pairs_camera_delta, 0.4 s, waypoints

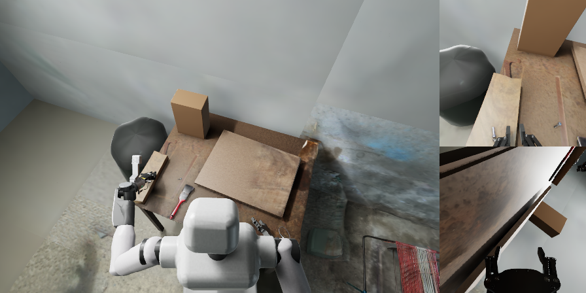R 198 392 1315, -45 -51 73, -62 -41 -67, 70. L -389 155 1454, 22 -24 95, 98 6 -21, 17. Camera 1403, 0 -53 -85

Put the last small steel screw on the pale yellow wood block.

R: position x=+0 y=+0 z=+0 rotation rx=+0.1 ry=+0.0 rz=+0.0 | L: position x=+73 y=+7 z=+9 rotation rx=+0.0 ry=+15.3 rz=+26.0 grip=-1
